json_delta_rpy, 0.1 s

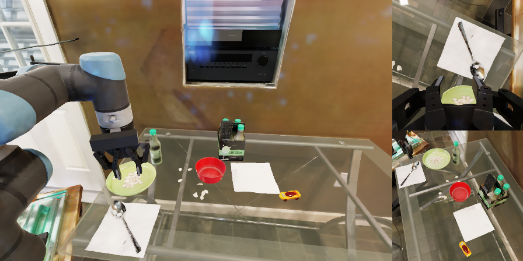R 322 32 190, 0 0 -100, -99 11 0, 43. Camera 342 -405 549, 33 80 -50, 92 -39 -1

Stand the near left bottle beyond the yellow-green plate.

{"arm": {"position": {"x": -0.1, "y": -0.2, "z": -0.5}, "rotation": {"roll": -0.1, "pitch": 0.3, "yaw": 0.2}}}
